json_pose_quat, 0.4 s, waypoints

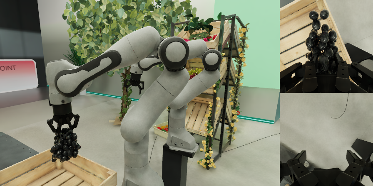R 334 -199 366, 20 -4 -98, -84 -51 -15, 85. L 276 413 282, 1 -3 -100, -42 -91 3, 33. Camera -402 831 625, 54 -82 -20, -84 -55 0
{"right": {"position": [0.334, -0.199, 0.366], "rotation": [0.033, -0.865, 0.492, -0.096], "gripper": 0.085}, "left": {"position": [0.276, 0.413, 0.282], "rotation": [0.015, 0.977, -0.214, 0.007], "gripper": 0.033}}

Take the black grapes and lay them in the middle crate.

{"right": {"position": [0.337, -0.164, 0.398], "rotation": [0.053, -0.928, 0.332, -0.163]}, "left": {"position": [0.308, 0.326, 0.327], "rotation": [0.041, 0.902, -0.430, 0.015], "gripper": 0.000}}
